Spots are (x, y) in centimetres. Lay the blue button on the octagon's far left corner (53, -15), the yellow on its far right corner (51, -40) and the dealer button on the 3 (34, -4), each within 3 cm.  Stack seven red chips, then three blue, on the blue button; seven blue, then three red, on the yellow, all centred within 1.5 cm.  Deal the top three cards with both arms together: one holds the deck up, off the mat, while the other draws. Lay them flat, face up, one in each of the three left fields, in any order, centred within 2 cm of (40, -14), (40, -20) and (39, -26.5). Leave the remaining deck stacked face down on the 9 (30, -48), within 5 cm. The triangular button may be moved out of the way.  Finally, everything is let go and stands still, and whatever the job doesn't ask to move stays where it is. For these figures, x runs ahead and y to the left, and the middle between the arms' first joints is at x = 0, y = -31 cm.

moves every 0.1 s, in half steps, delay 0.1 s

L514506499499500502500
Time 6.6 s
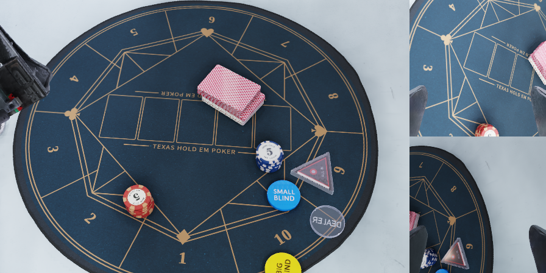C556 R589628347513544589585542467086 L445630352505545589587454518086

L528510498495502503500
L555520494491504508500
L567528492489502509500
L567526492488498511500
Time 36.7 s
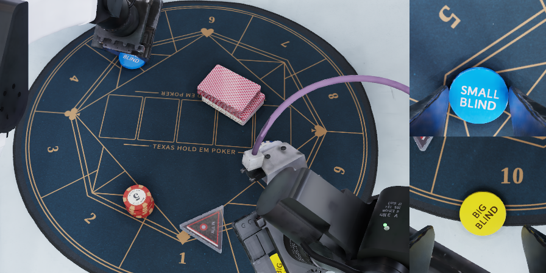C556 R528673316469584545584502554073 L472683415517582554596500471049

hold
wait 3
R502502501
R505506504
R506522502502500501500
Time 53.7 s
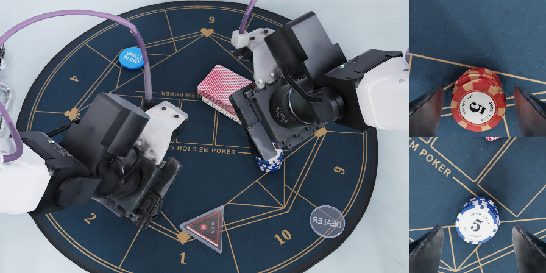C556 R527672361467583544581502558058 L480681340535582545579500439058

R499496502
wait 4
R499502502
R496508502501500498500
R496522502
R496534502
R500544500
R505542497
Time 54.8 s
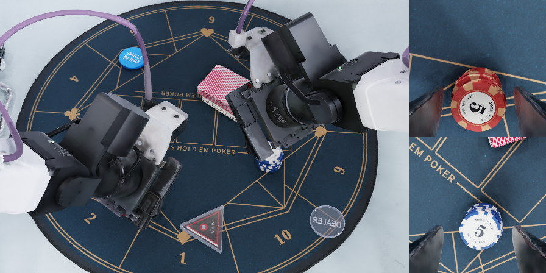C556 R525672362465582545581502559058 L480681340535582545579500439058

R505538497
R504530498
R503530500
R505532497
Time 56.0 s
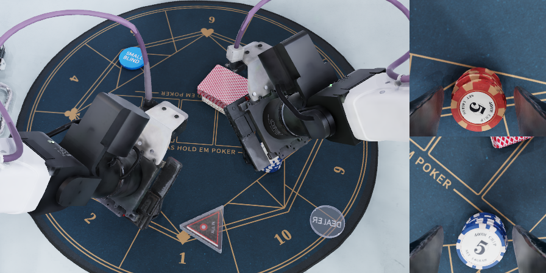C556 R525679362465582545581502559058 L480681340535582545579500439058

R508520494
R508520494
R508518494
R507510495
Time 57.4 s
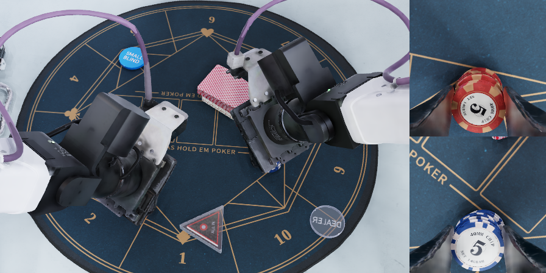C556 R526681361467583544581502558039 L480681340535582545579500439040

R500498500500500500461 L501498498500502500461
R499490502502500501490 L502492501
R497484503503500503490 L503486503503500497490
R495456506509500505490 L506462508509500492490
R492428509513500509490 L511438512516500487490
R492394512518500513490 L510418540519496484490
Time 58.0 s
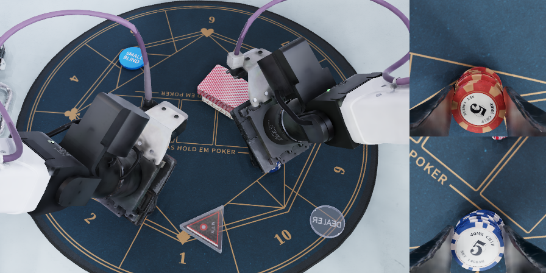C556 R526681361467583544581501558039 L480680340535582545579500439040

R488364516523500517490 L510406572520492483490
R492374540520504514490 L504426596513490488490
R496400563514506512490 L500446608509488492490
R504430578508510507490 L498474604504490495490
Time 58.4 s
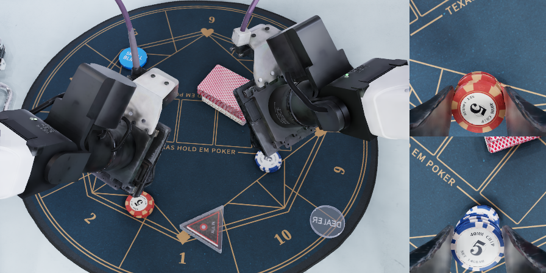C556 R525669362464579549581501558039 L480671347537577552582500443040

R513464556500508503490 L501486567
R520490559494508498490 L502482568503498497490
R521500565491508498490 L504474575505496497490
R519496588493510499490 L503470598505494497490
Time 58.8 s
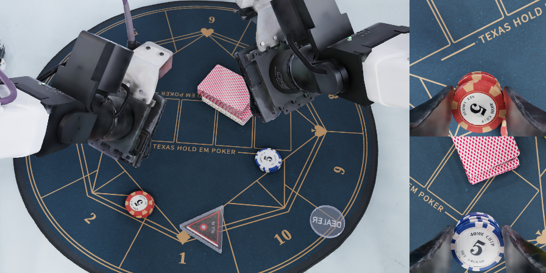C556 R525662371464576554584501554039 L478672358532579553585500448040

R517490575496508502490 L501474582507494495490
R518488574494508500490 L499476578505494497490
R514488573494508500490 L499478578503494497490
R515486590494510500490 L500476595503492497490
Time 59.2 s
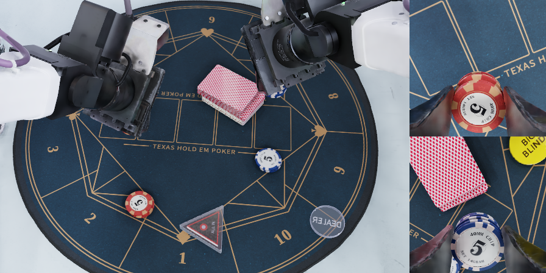C556 R529664385470579553588501547039 L477672371528580554588500453040

R514492570496506499490 L499476581505494497490
R524496568493508499490 L494476577504492498490
R524498568491508498490 L494478577501492498490
R522494585493510499490 L494476595501490498490
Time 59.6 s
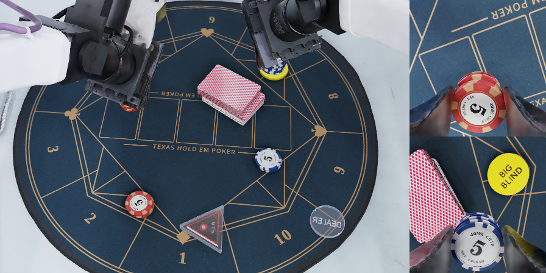C556 R530664395473581553590501543039 L476672381526580554590500457040

R521496565494508500490 L493478579504492498490
R523516538493506499490 L490480573503492500490
R520532520493504499490 L489480575501490498490
R513538525494504500490 L489478596503488500490
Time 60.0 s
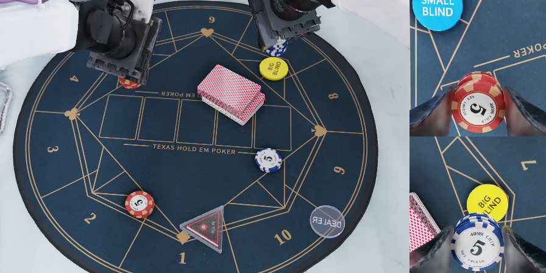C556 R532667406477583551592501539039 L475671394522581554592500462040

R509526526 L489480575503490500490
R507522522 L485486566502488501490
R510514519505502504490 L487490558500490500490
R507510519508502507490 L491490566501488498490
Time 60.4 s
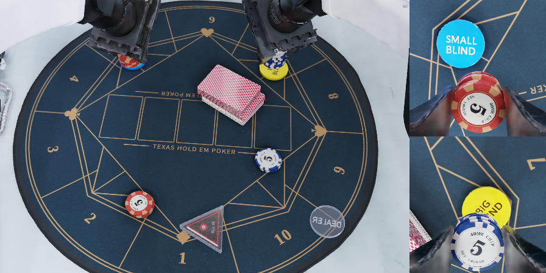C556 R532675407479585547592502539039 L474672404520582554594500465040

R507518519508502507490 L486492562503488500490
R510518513505502504490 L486500541503490500490
R508510515505502504490 L489502525503492500490
R507504516505502504490 L494502516504494498490
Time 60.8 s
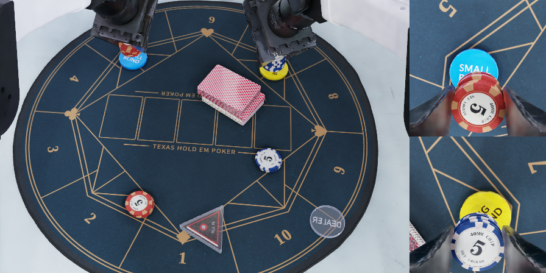C556 R532677407478585549592502539039 L473675412518583553595500468040

R507506514505502504490 L497500516507494498490
R509510511 L496500517507496498490
R509510508 L497502519507496498490
R508506509 L496508517507496498490
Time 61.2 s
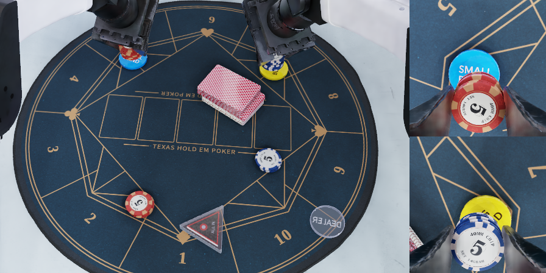C556 R532678408478584550592501539039 L473676412517583552595500469040

R509502511 L495510515507496498490
R508500512 L495504515507496498490
R509502511 L495496515507496498490
R508502509 L497490519508496497490
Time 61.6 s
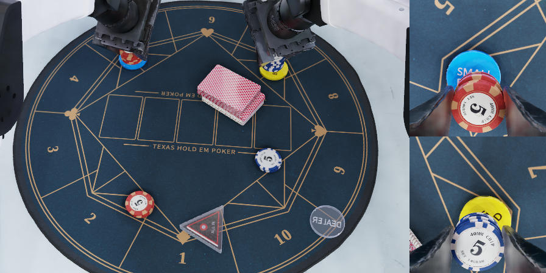C556 R532678408478584550592501538039 L473679412517584552595500469040

R506502505 L496490517507496498490
L496490517507496498490
R496502499 L497490516507496498490
R494502498 L497490516507496498490
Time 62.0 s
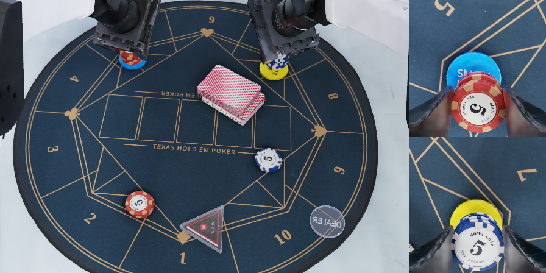C556 R534678410478583551593501537039 L473679412517583552595500469040

R496502499 L497490513507496498490
R497500497 L498492509
L499494504
R497498497
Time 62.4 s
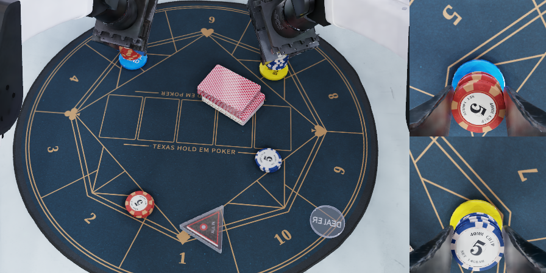C556 R534679410478583551593502537039 L472678414517582555596500471040

hold
L501498496
L501498496
L501498496
L501496498
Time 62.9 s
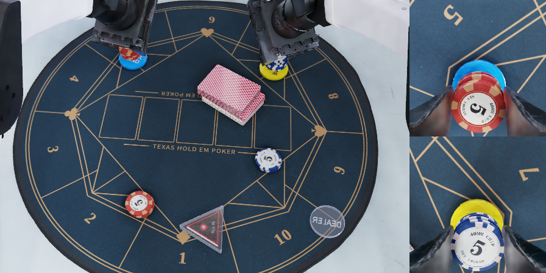C556 R534679409478583551593502537039 L472679414517582555596500471040

L503494500
L502492501
L502492501
R499500502 L502496501
R499504502 L502500501
R499510502 L502506501
R499514502 L502512501
R499518502500500503490 L500518500
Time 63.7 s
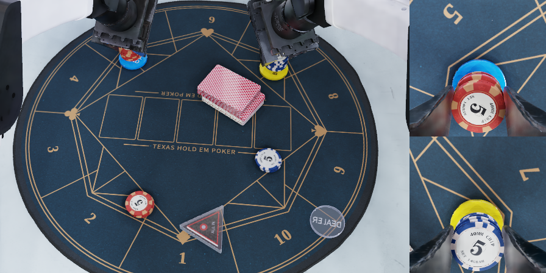C556 R534679409478583551593502537039 L472679414517582555596500471040

R499518502 L500518500
R499520502 L502518501
R496514502 L502514501
R497510503 L503512503
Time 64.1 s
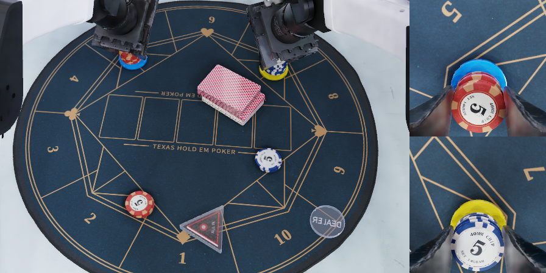C556 R534681409477583551593503538039 L472680414517582555596500471040

R497508503 L502512501
R499510502 L500512500
R500510500 L500512500
R500510500 L500512500
R500510500 L501512498
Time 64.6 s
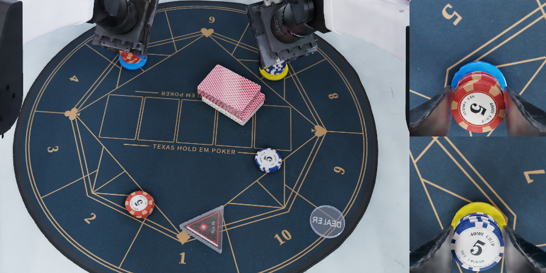C556 R533681409477583551593503538039 L472680414517581556596500471040

R498510499 L501512498
R498506499 L500512497
L500512497
L500510497
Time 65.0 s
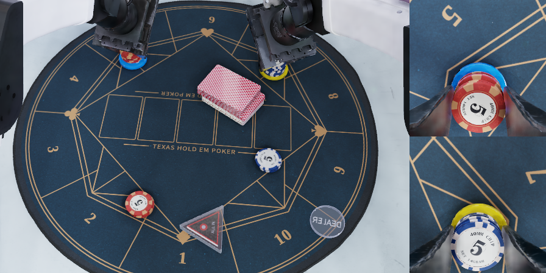C556 R533683409477583551593503537039 L472680414517581556596500471040

L500506497
hold
hold
hold
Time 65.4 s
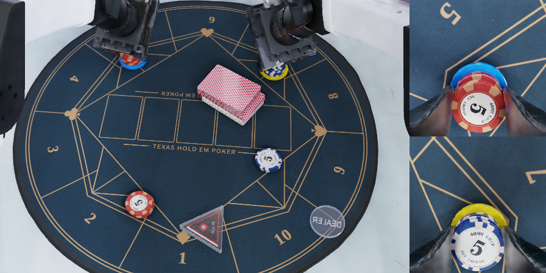C556 R533683409477583551593503537039 L472682414517582555596500471040

R500500500500500500519 L500498500500500500519
R500500500500500500519 L500500500500500500519
R502500501500500500518 L500500500500500500518
hold
hold
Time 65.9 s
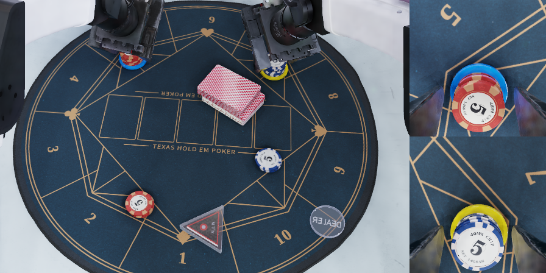C556 R533682409477583551593503537057 L472682414517581556596500471058

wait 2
R501488498 L500488497
R500476497 L500476497
R501444498 L501442496
R500410500 L503406497
R502384501 L524392484503504500500
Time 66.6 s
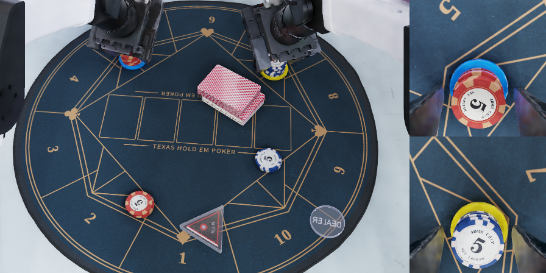C556 R533681409477583550593503537057 L472682413516583554596500471058

R503374497 L543390468507508498500
R507386485 L553404451506512500500
R530408459498506499500 L570426437504516498500
R551424441498510499500 L573450428501516498500
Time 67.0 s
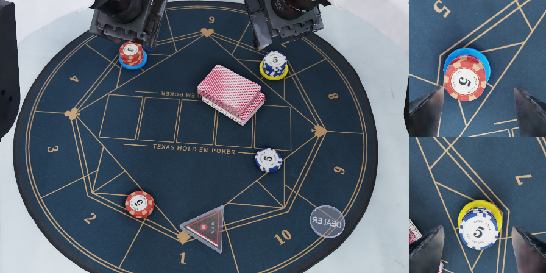C556 R533670411477583551593503537057 L476671410518582554595500467058

R568434427500516500500 L569470422500516500500
R559438450504514501500 L548474444501510498500
R558444460509516502500 L550466451504510498500
R558452463510516501500 L556458453508510497500
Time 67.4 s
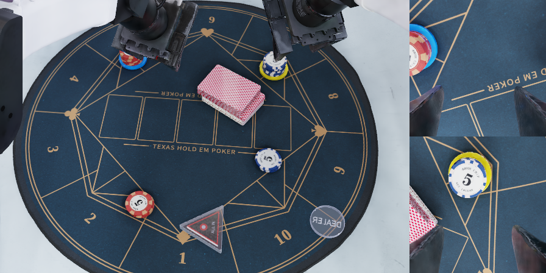C556 R540665401479585548594504533057 L486671399522584549591500459058

R568462445508518499500 L565456445508512497500
R555458463510516498500 L558456457510510495500
R559450469514516499505 L561456457510510495500
R559450469515518497505 L559460456508510494500
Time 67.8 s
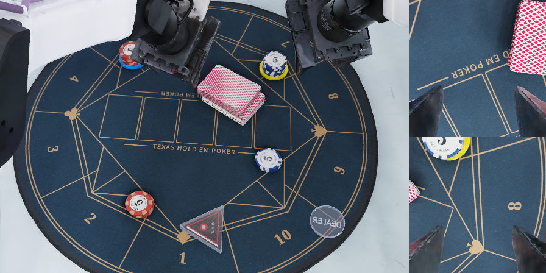C556 R548665392482587547596505527057 L493671392525584548589500453058

R573460449511520496500 L563462446508512494500
R561462463511518496500 L556460456508510494500
R561460466513518498500 L559458453508510494500
R561464463513518498500 L559458456508510494500
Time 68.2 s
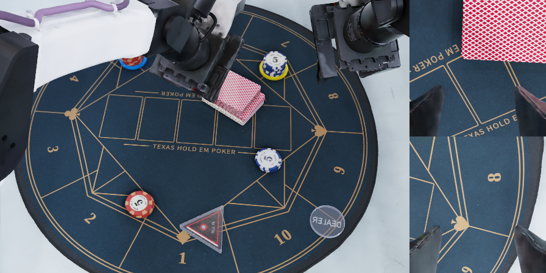C556 R557662385486585550598504520061 L502670383528584546585500447058

R571470445508520497500 L565462445507512495500
R559470459508516497500 L555464455507510495500
R559466461508516497500 L556464450507510495500
R562472456507516495500 L554464449507510495500
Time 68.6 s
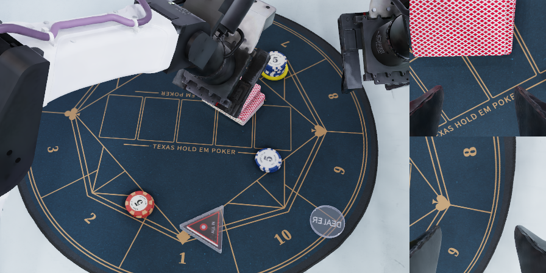C556 R565660378490585552599504513061 L511670376532584544581500441058

R573480439504518495500 L562462443507510495500
R562478453505516494500 L553462453507510492500
R562476453507516495505 L552464452505510494500
R561480447504516495505 L550466454505508494500
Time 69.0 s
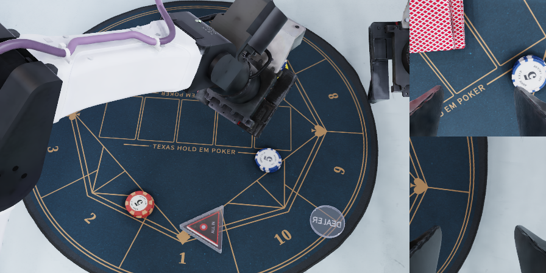C556 R573659371493584554600504506061 L519670368534584542577500436058

R573488431500518494500 L560468446505510494500
R558486447502514494500 L551468456505508494500
R557484446500514494500 L538482472505506494500
R559490437498512493500 L521496491505500494500
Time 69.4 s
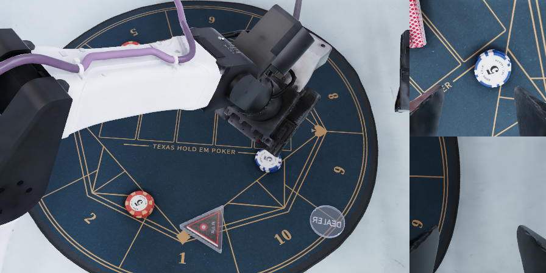C556 R582657365498583556600504498066 L526670360537584540573500432058

R569496425495514493500 L514508499505498494500
R556496435495510493500 L508510499504498495500
R545494441497506495500 L506508502
R537498448495504496500 L507502504
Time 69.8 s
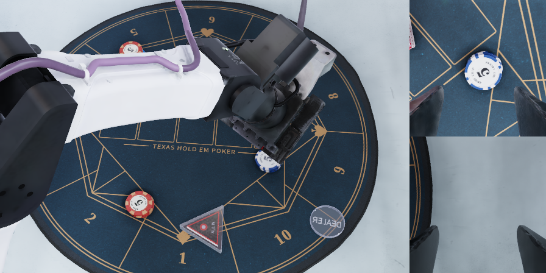C556 R591655357505582557599503488066 L528671359539583540572500431058

R538504443493504496500 L506502502
R537502448494504495500 L506504500
R528500455494502495500 L503506500
R520502459495500496500 L503506500
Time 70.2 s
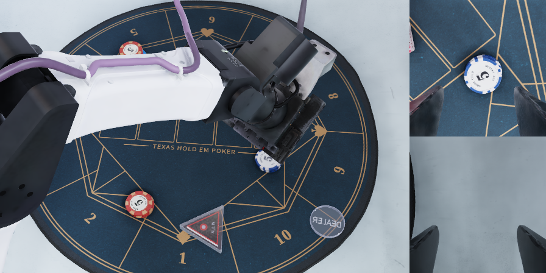C556 R597654352508582557599502483066 L528672359540582541572499431058

R512504468494498498500 L503506500
R510506469494498498500 L501506498
R509504471494498498500 L501504498
R513504469494498498500 L501504498
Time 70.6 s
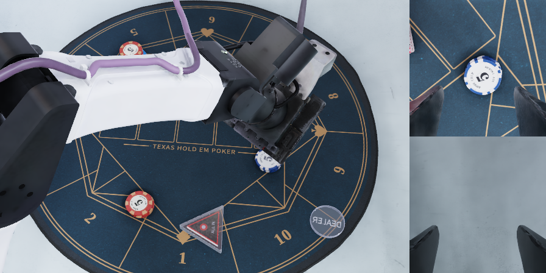C556 R599654350509582556598502482066 L528672359540582541572499431058

R515502468 L501504498
R512502468494498498500 L501504498
R506504471 L503504497
R501506474496496499500 L503504497
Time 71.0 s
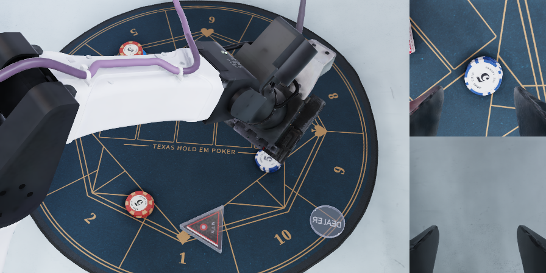C556 R602653348510582556598502480066 L528672359540582541573499432058

R500506479496496499500 L503504497
R500506479 L503502497
R500504482
R500504482
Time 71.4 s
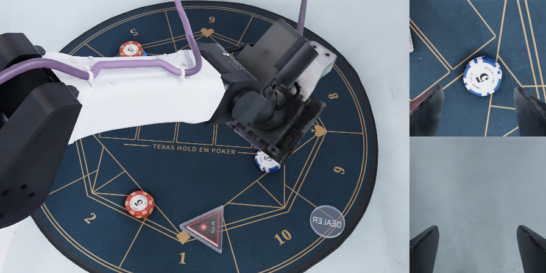C556 R602654347510582556598502480066 L528672359539582541573500432058

R500502484
R499502489
R500502494
hold
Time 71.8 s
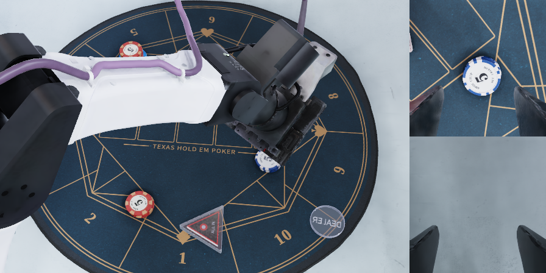C556 R602654345510583555598501481066 L528672359539582541573500432058

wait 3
L502502501
L506504502503500497500
L509518502
L510530503502500494500
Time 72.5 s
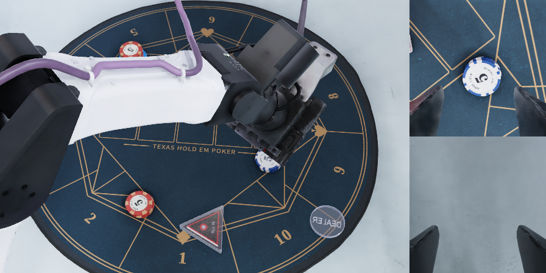C556 R602654345509583555598501482066 L529673359540582542573499432058

L507540501
L504540501
L506530502
L507518504
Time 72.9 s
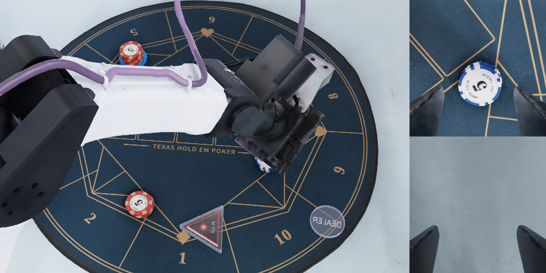C556 R602654345509583555598501482066 L529679359540582542573499432058

L507514504
L506516502
L502514501
L500514500
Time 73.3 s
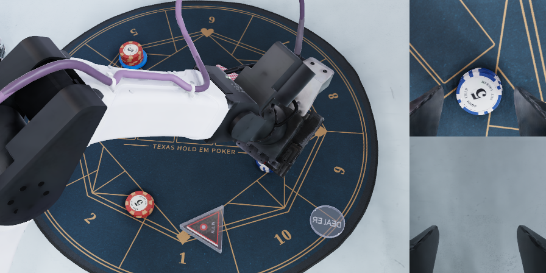C556 R602654345509583555598501482066 L530680359541581542573499432058

L500512500
L502512501
L502512501
L500512500
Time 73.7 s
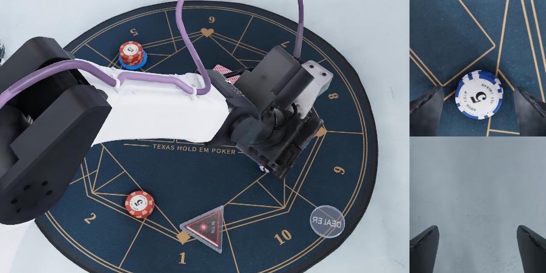C556 R602654345509583555598501482066 L530682360541581543573499432058

L500508500
L500504500
hold
hold
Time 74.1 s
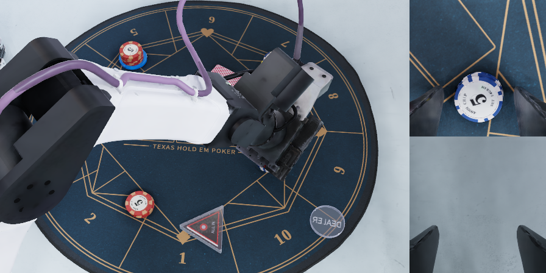C556 R602654345509583555598501482066 L530683360541581543573499432058

L498504499
hold
hold
hold
